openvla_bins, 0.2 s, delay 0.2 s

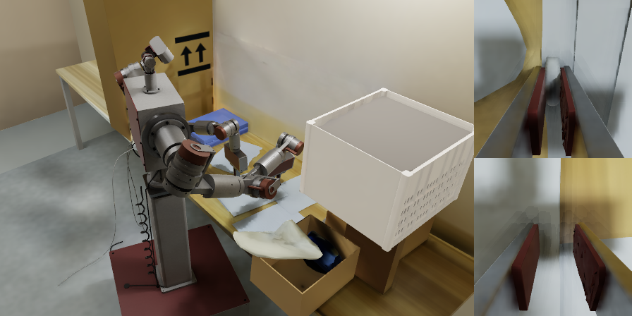R 188 109 2101, -4 65 76, 86 -36 36, 23. L 0 86 2162, 6 80 60, 50 49 -71, 8. Camera 1308, 0 -83 -56

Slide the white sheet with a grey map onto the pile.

128 122 124 128 128 128 66 128 128 128 128 128 128 0
